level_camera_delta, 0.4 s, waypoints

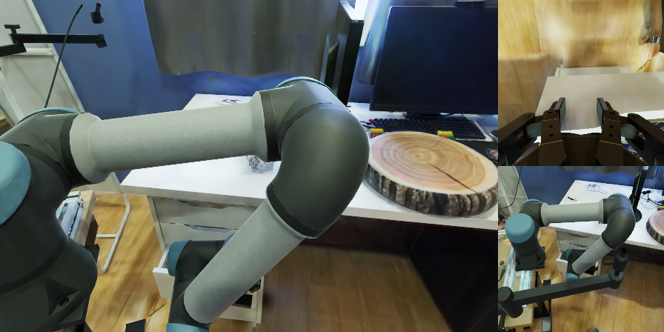R -31 763 458, -6 96 26, -99 -10 12, 40. Camera 490, 1 57 82, 100 -1 0

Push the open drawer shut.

R505501530504500498501
